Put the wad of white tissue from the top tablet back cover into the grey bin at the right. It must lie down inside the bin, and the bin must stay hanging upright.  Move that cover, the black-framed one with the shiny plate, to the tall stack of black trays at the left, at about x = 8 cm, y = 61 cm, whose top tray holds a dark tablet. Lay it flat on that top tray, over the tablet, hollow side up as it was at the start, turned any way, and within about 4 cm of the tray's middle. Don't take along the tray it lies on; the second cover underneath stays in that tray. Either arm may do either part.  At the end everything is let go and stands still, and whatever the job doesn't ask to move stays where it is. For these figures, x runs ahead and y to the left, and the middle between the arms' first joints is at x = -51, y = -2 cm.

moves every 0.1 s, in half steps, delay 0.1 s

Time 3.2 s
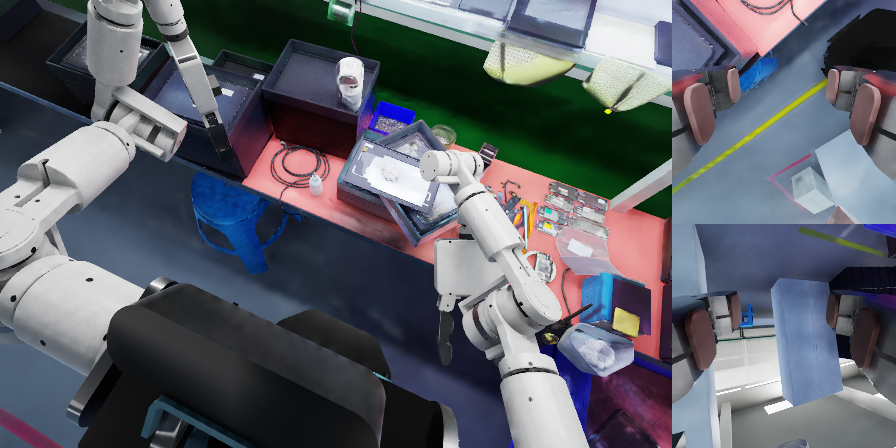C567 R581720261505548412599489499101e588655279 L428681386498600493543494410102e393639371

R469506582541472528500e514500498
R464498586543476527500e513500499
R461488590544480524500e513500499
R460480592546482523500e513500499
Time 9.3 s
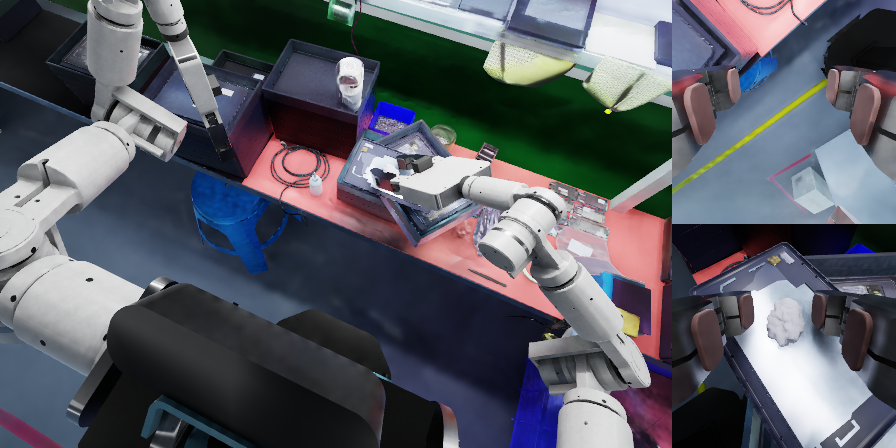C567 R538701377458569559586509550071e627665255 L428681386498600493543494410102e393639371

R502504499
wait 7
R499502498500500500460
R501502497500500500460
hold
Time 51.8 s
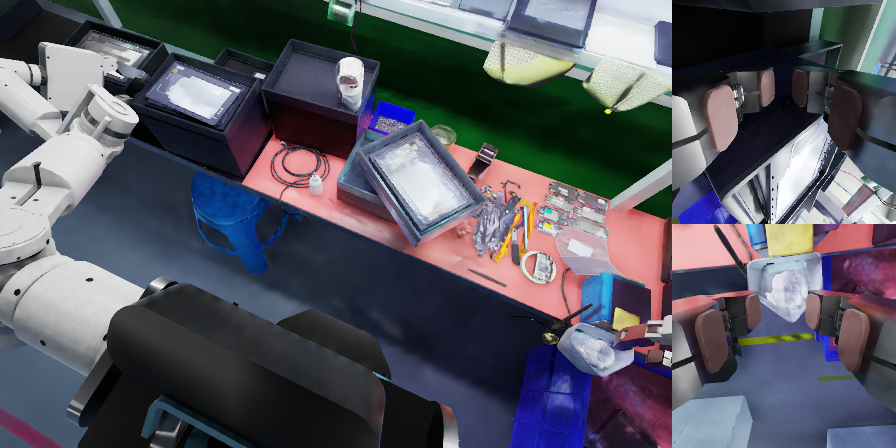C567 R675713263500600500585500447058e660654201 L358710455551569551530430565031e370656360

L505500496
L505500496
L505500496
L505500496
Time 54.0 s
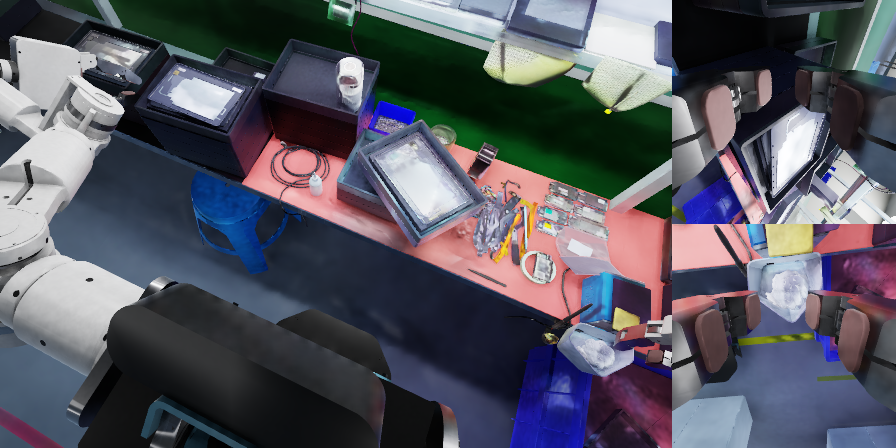C567 R675713263500600500585500447058e660654201 L351698445552569550529431566035e365650361

L460420454503498501511
L467434465
L475450474
L487474486500500500505
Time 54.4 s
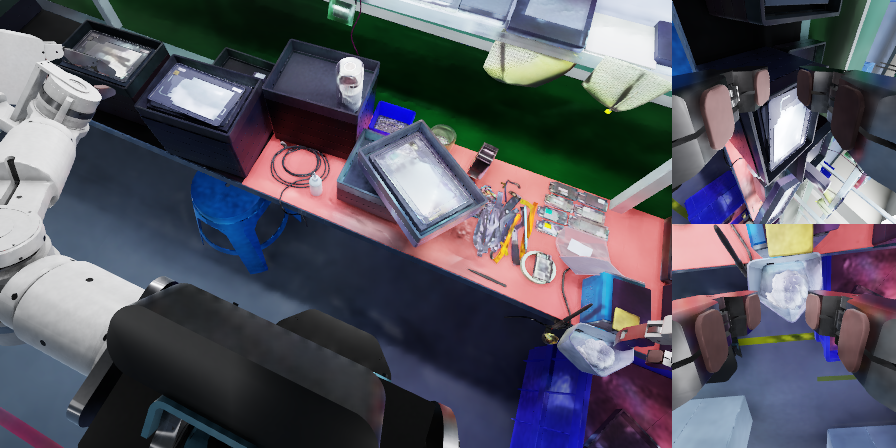C567 R675713263500600500585500447058e660654201 L344684437551569551529430565040e359644361

L497492497500500500511e489502494
Le491506495
hold
hold
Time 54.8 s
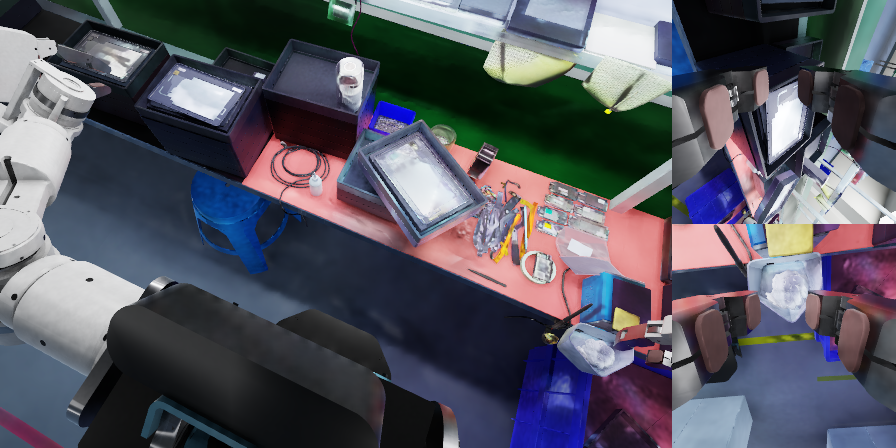C567 R675713263500600500585500447058e660654201 L344681436552569551529430565042e357642361

L500500500500500500508
hold
hold
L500500500500500500507
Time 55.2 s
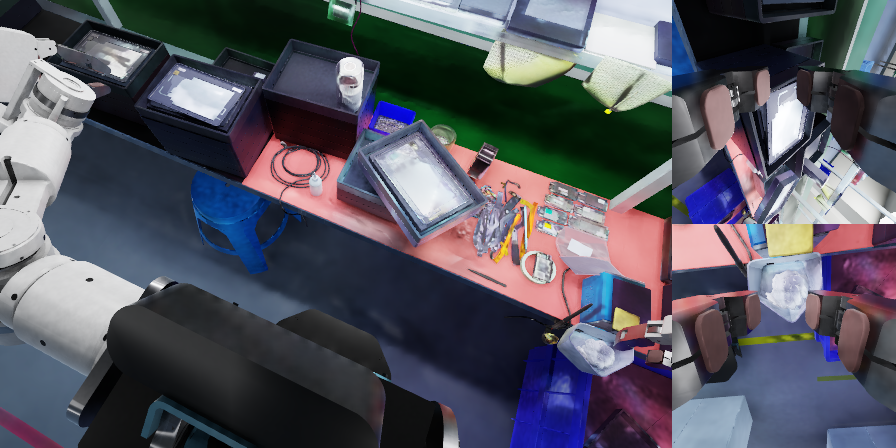C567 R675713263500600500585500447058e660654201 L344681436552569551529430565043e357642361

hold
hold
hold
L500500500500500500508
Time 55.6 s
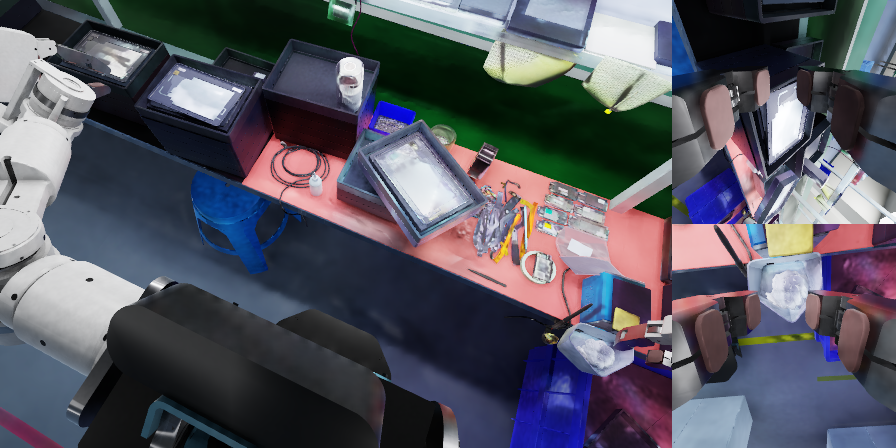C567 R675713263500600500585500447058e660654201 L344681436552569551529430565045e357642361

hold
hold
L500500500500500500505
L500500500500500500506
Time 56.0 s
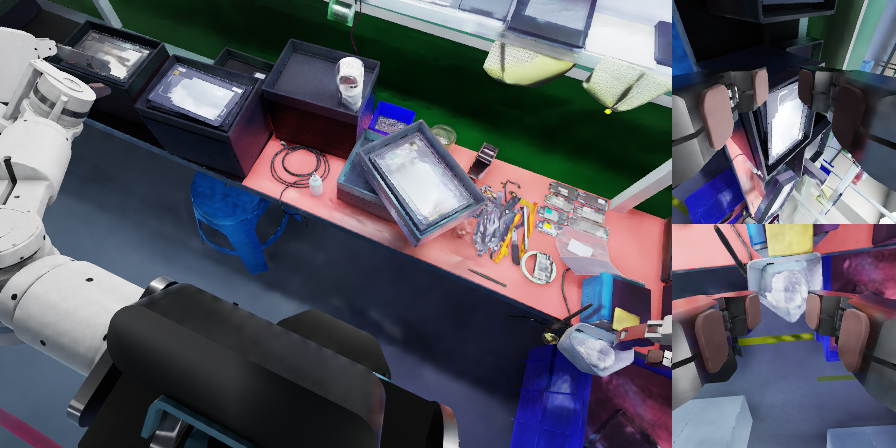C567 R675713263500600500585500447058e660654201 L344681436552569551529430565046e357642361

hold
hold
L500500500500500500507
hold
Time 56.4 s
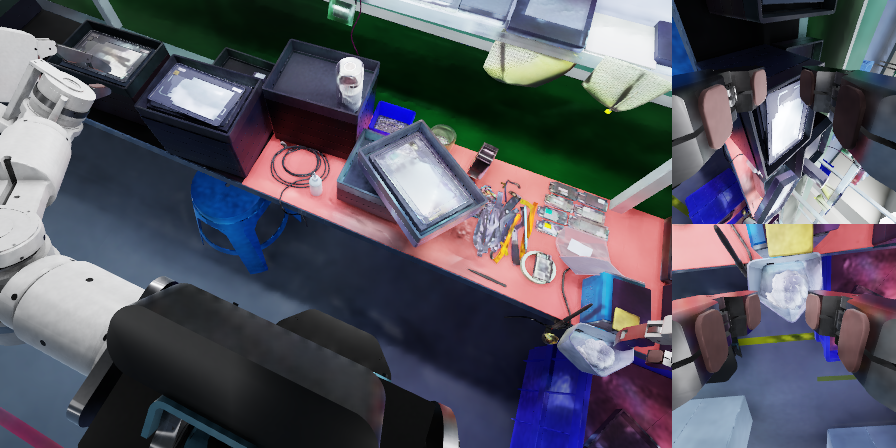C567 R675713263500600500585500447058e660654201 L344681436552569551529430565049e357642361

hold
hold
L500500500500500500508
hold
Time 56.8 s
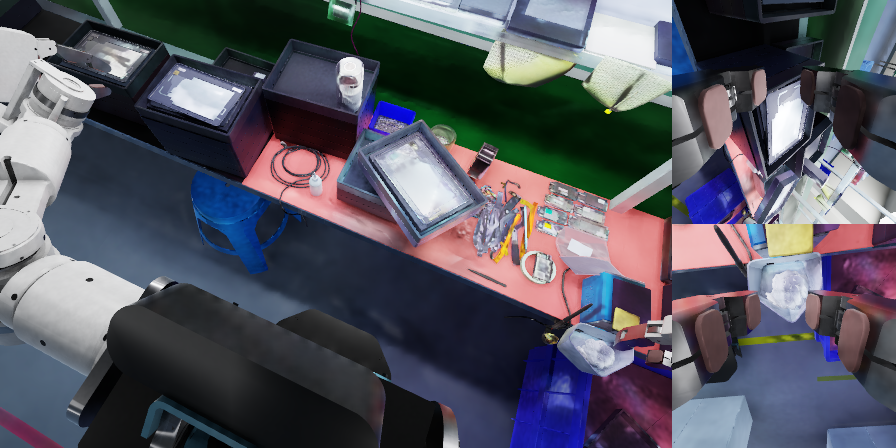C567 R675713263500600500585500447058e660654201 L344681436552569551529430565048e357642361

hold
L500500500500500500507
hold
hold
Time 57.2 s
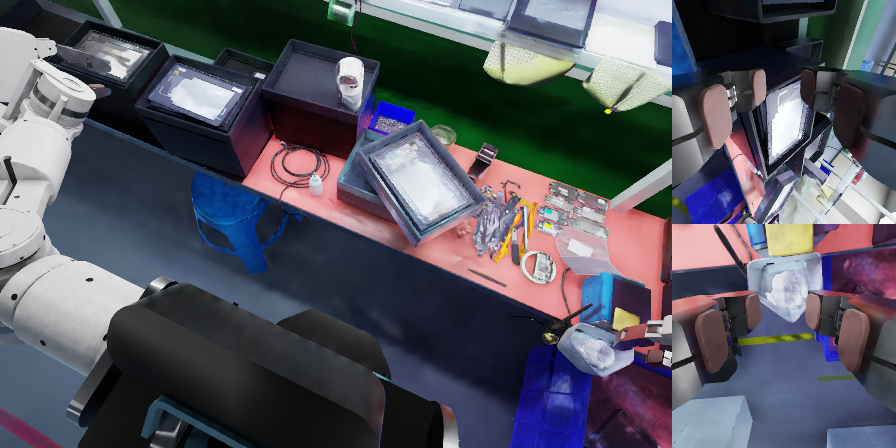C567 R675713263500600500585500447058e660654201 L344681436552569551529430565043e357642361

hold
L498500501500500500508
hold
hold
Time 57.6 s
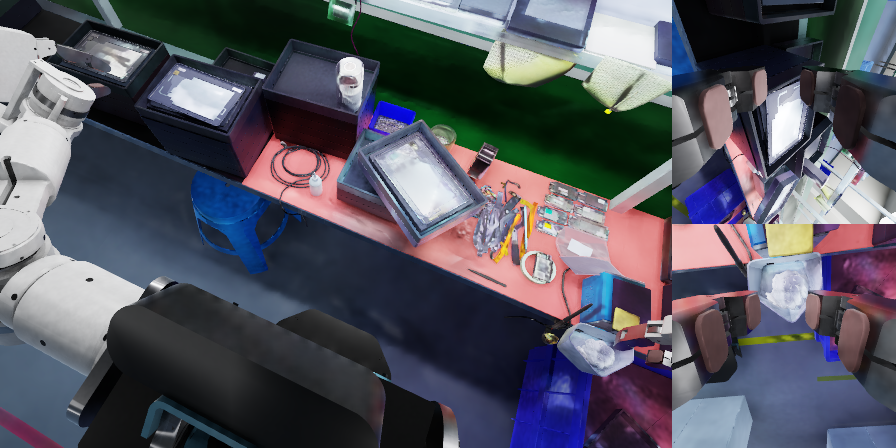C567 R675713263500600500585500447058e660654201 L343681436552569551529430565040e357642361

L500500500500500500507
hold
hold
hold
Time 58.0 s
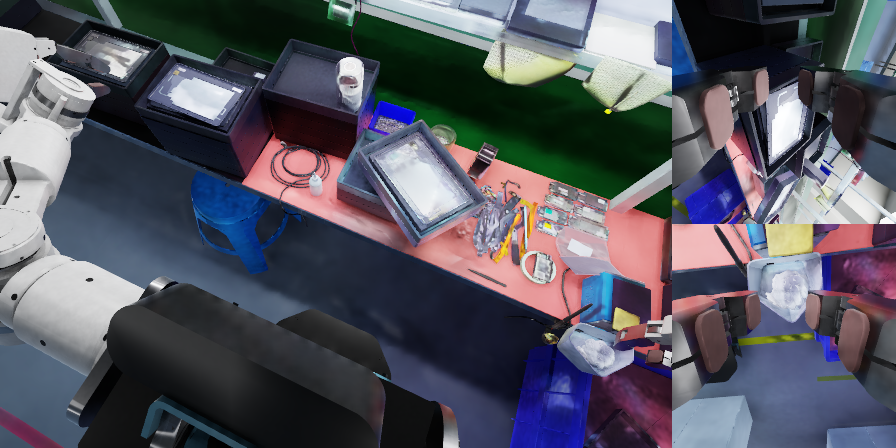C567 R675713263500600500585500447058e660654201 L343681436552569551529430565040e356642361

L500500500500500500509
hold
hold
L500500500500500500506
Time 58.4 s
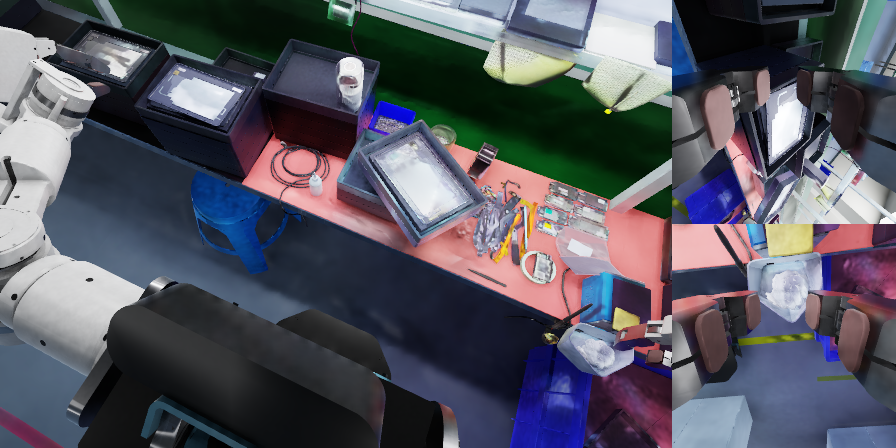C567 R675713263500600500585500447058e660654201 L343681436552569551529430565045e356642361

hold
hold
hold
L500500500500500500509
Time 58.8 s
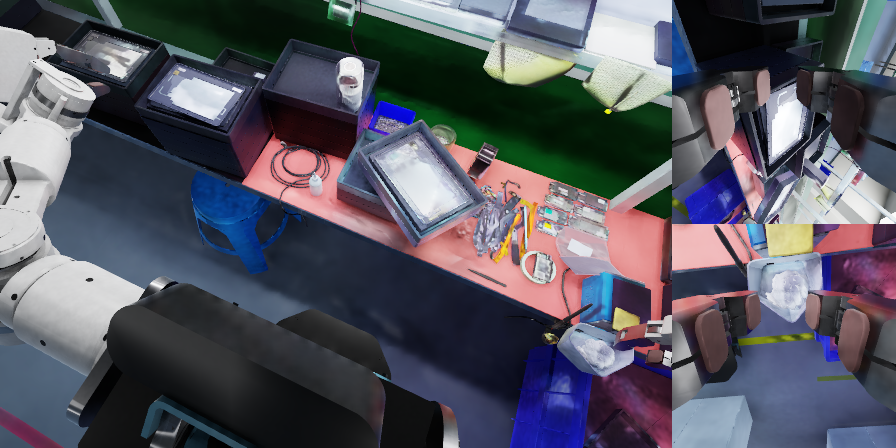C567 R675713263500600500585500447058e660654201 L343681436552569551529430565045e356642361

hold
hold
L500500500500500500506
hold
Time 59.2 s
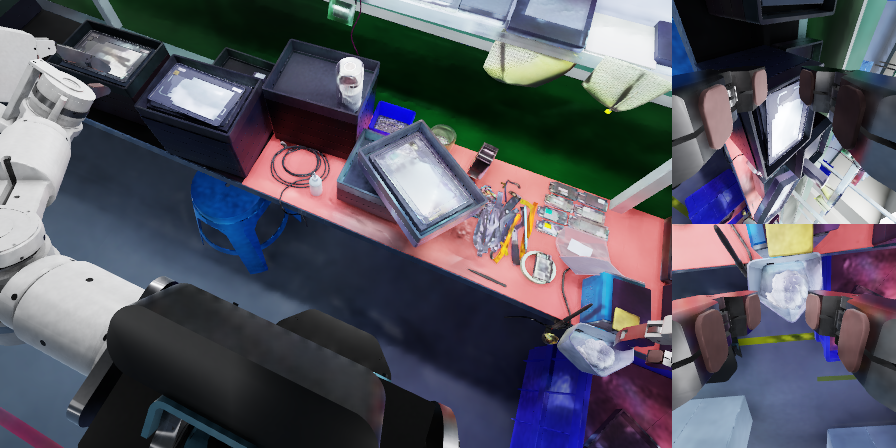C567 R675713263500600500585500447058e660654201 L343681436552569551529430565048e356642361

hold
hold
L502500499500500500509
